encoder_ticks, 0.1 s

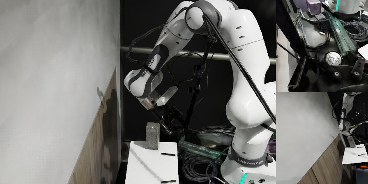R joints -54 37 16 -122 -19 101 3, 221 -214 57, -74 36 -57, 43 90 1, 88. Camera 311 770 976, 9 -80 -59, -99 -11 0
1431,2469,2235,660,1829,3195,2087,88

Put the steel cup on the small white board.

1440,2509,2226,690,1820,3203,2095,88
